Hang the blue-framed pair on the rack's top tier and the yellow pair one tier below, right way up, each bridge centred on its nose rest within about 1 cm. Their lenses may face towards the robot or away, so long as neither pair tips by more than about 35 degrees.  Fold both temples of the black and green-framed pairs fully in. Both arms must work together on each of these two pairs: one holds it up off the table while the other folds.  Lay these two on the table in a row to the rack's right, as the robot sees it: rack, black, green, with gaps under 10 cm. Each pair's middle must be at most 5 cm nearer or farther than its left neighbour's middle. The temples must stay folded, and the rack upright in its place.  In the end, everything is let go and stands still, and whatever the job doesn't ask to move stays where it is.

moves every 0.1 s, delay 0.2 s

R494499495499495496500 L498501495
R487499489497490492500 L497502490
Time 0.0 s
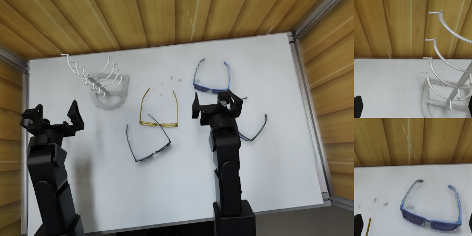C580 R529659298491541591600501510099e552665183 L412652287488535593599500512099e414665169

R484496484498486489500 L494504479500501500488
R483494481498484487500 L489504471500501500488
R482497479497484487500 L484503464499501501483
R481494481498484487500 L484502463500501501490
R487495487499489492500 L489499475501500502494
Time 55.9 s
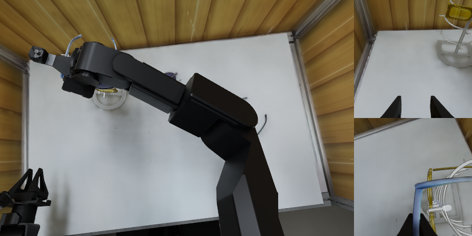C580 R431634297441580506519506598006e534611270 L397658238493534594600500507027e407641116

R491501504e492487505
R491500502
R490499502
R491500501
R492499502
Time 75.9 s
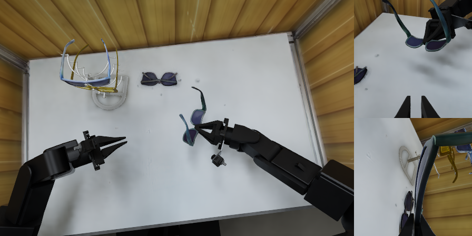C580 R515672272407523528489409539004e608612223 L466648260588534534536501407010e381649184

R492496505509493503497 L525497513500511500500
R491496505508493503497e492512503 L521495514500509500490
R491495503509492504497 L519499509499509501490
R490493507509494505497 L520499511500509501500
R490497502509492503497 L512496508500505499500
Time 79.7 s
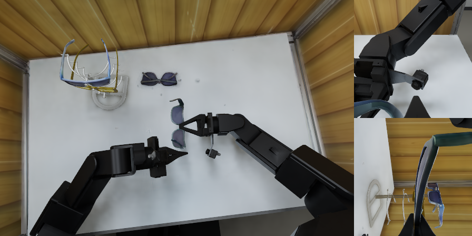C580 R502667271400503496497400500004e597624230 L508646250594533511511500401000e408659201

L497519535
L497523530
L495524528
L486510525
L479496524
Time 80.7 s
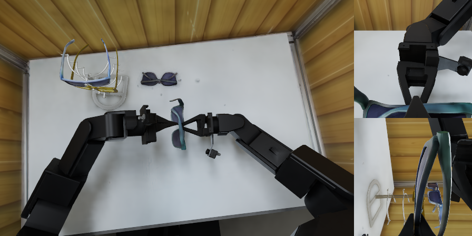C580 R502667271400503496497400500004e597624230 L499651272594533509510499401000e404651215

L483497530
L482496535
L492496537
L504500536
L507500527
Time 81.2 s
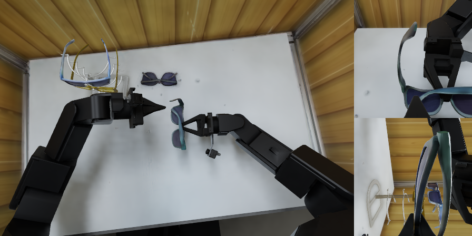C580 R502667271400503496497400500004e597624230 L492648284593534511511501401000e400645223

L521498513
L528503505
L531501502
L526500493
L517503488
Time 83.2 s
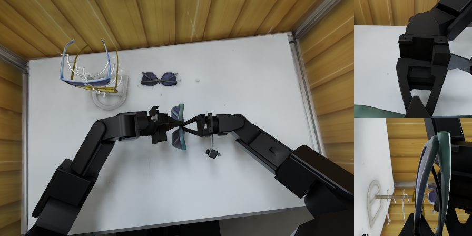C580 R502667271400503495497400500004e597624230 L506657272593534511512499401000e409654214

L461481490502493501500
L463485488501493501500
L464484489501493501500
L463482489501493502500
L463483489502494502500
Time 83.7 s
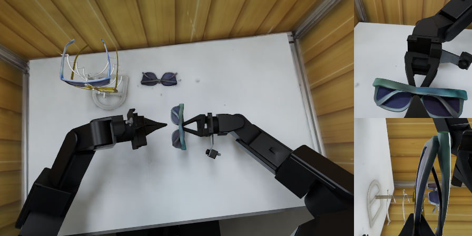C580 R502667271400503495497400500004e597624230 L492647270591536520522499402000e399653207

L464483489502494502500
L468486490501494502500
L472487490502495501500
L477490491501496501500
L483495492500497501500
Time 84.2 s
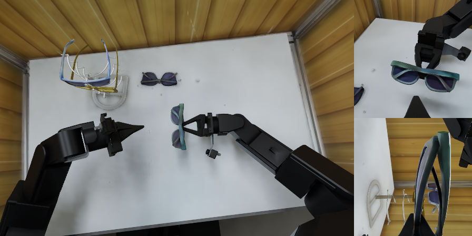C580 R502667271400503496497400500004e597624230 L477640267588538529532500405000e389651200

L486496493501498501500
L486496493500498501500
L485496494500497502500
L487497494501497502500
L489497493
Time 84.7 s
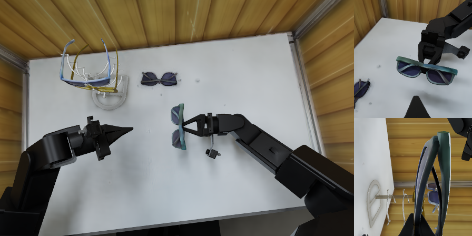C580 R502667271400503496497400500004e597624230 L471636266587538533535499406000e384649196

L489498493
L488498494500498501500
L490498495
L493499494
L494500495
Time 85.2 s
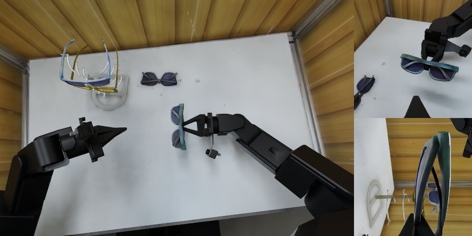C580 R502667271400503496497400500004e597624230 L468635265586538535538500407000e382648195

L495501495
L495501496
L495501495
L495501496
L497501497
L499500498
hold
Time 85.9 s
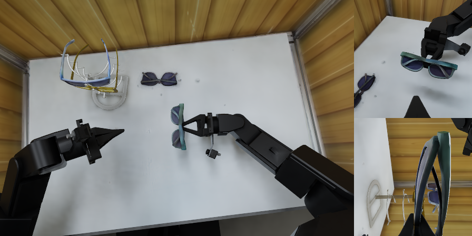C580 R502667271400503496497400500004e597624230 L466635264585539535538500408000e381648193

hold
hold
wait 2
R503503506499504498497
R505505512498507497497
R509508517497512496497
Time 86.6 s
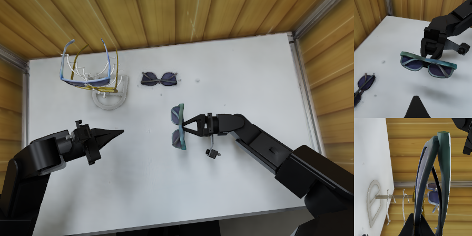C580 R502667272400503497497400501004e597624230 L466634264585539535538500408000e381648193

R513511522496516494497
R517513523495517493497
R516514521494517494497
R514514519493517495497
R514514519494517494497
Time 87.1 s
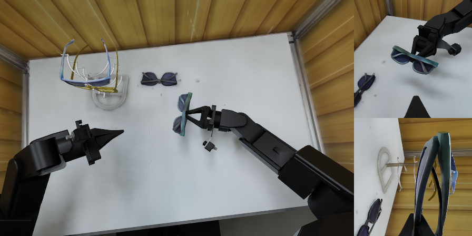C580 R507671284403512522489401508004e598622229 L466634264585539535538500408000e381648193

R514513519494517494497
R514512519494517494497
R513512518494517494497
R513512518494517495497
R512512519495517495497
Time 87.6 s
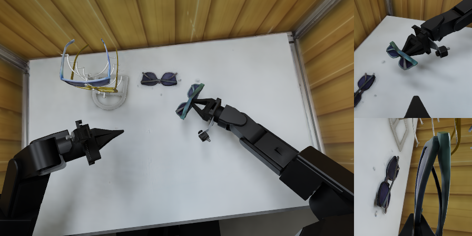C580 R513677296417526550483404522004e599622228 L466634264585539535538500408000e381648193

R511512520495517495497
R507511520494516495497
R504511520494516496497
R505508524496517496497e488511505
R508508526496517495497
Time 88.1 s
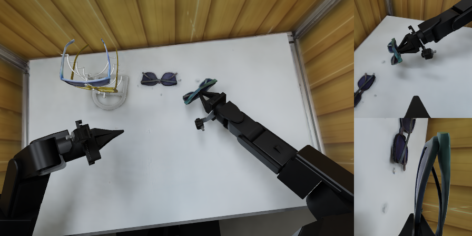C580 R522685306441541570482409538004e598623229 L466634264585539535538500408000e381648193

R510512526495518495497
R513514526495518494497
R513514528495518494497
R513514527495517495497
R508509519497511497497
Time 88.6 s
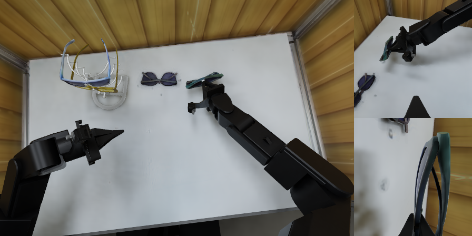C580 R527689318470552580487414550004e592628233 L466634264585539535538500408000e381648193

R507512513498508498497
R508516511497508498497
R507519511497508498497
R504512509498505498497
R504511505499503499497
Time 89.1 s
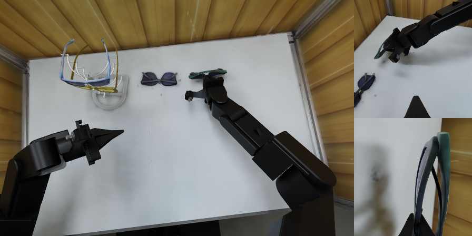C580 R531695326487556582492417556004e585631237 L466634264585539535538500408000e381648193

R504510503
R502512501
R500513500
R500514499
R501515498
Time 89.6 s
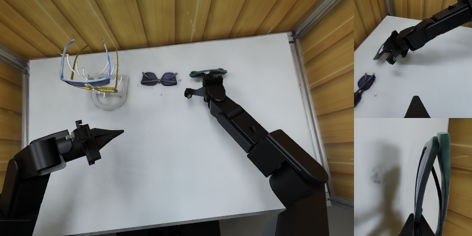C580 R532698328490557582493418557004e582632238 L466634264585539535538500408000e381648193

R501513497
R501510497499500499514
R500508497499500499508
R500507497498500499506
R499507496
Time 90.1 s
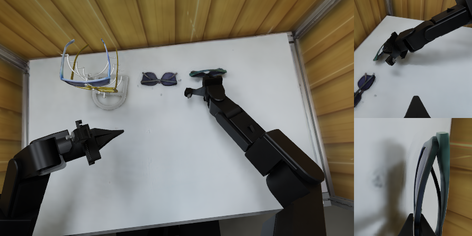C580 R532700329491556582494417556009e580633239 L466634264585539535538500408000e381648193

R499507497
R500505498
R500505498
R501503498
R501503498
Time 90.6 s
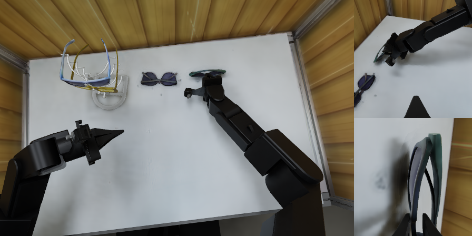C580 R532701329491557582494418557012e580634239 L466634264585539535538500408000e381648193

R500502498
R500502498
hold
hold
hold
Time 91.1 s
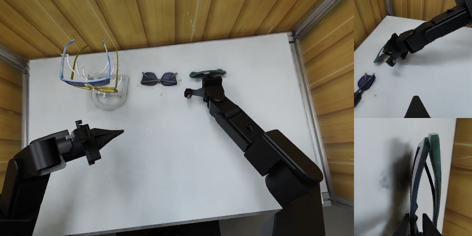C580 R532701328491557581493418557012e580634239 L466634264585539535538500408000e381648193

hold
R501499491 L498499499500500500514
R502498483 L496498499500500500514
R500488473 L494498498500500500527
R505476471 L494498498500499500516
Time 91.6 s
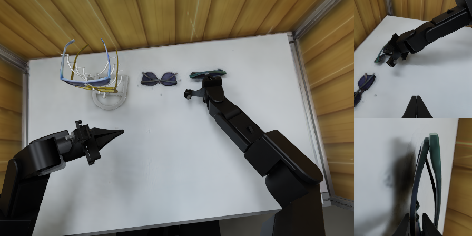C580 R532702326492558581493418557012e581634238 L466634264585539535538500408006e380648193

R503473480 L496498498500500500509
R500472480502498502518 L498498497500500500516
R502470478502499502517 L497498499500500500515
R505470476501499502511 L497497498501500500510
R509473480501499501524 L496498499500500500516
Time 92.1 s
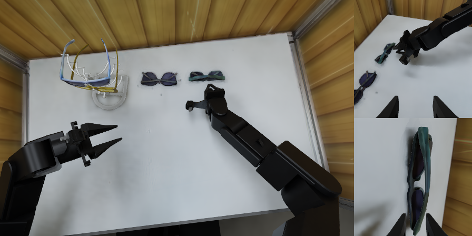C580 R533696314492558581492419558023e590631231 L464634263585539536539500408036e378646191

R505475484502499501523 L496498498500500500515
R503478485501499501513 L496498498500500500510
R503485489 L497499499
R504485493501500501521 L498499499500500500515
R505487494501501501521 L499499499500500500515
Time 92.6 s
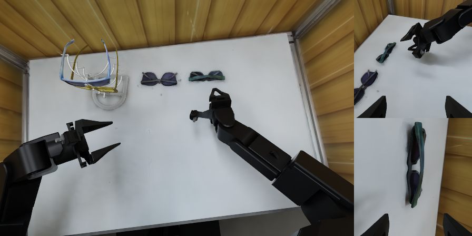C580 R536688304491558581492419558050e598627225 L462633262585539536539501408055e377645191

R504487494501500501512 L498499499500500500509
R504489494 L499499499
R504488495 L498499499
R504489495 L499499498
R504488495 L498499499
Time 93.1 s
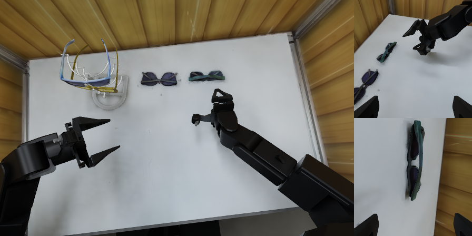C580 R537685301491558581492419558070e601624223 L461632262584539536539501408069e376645190

R503489497
R502491499
R502493501
R502494501
R502494501
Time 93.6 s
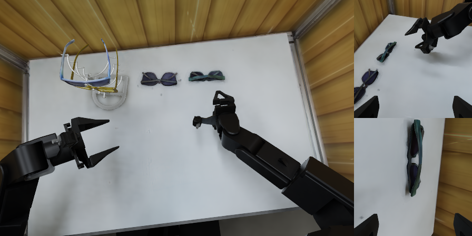C580 R538683299491559581491419558070e602623222 L461632262584539536539501408069e376645190

R502495501
R501497500
hold
hold
hold
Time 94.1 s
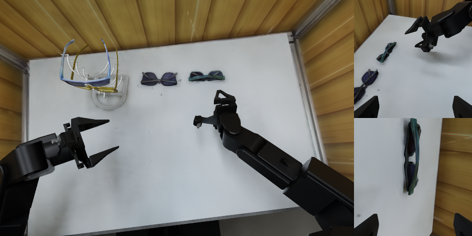C580 R538682299491558581492419557070e603622221 L461632262585539536539501408069e376645190

hold
hold
hold
hold
hold
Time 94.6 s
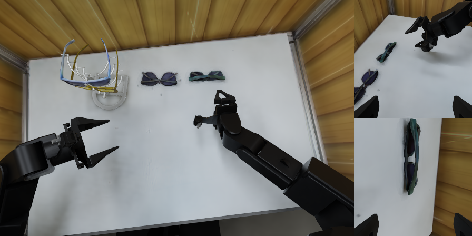C580 R538682299491558581492418557070e603622221 L461632262585539536539501408069e376645190

hold
hold
hold
hold
hold
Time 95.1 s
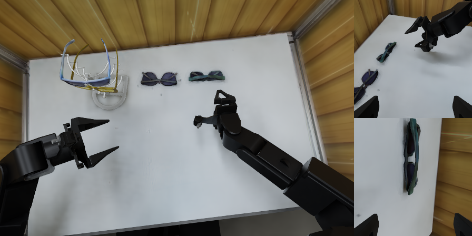C580 R538682299491558581492418557070e603622221 L461632262585539536539501408069e376645190

hold
hold
hold
hold
hold
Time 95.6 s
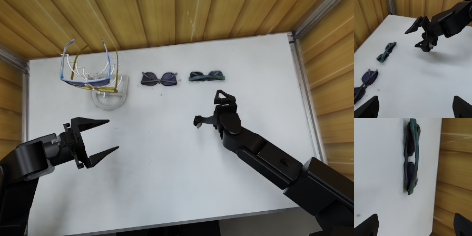C580 R538682299491558581492418557070e603622221 L461632262585539536539501408069e376645190

done
